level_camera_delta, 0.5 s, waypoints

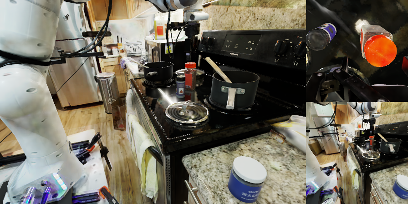R 189 148 798, 0 100 -1, 47 0 88, 85. Camera 307, -3 44 90, 100 6 0

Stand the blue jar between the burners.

R495478318501500500499
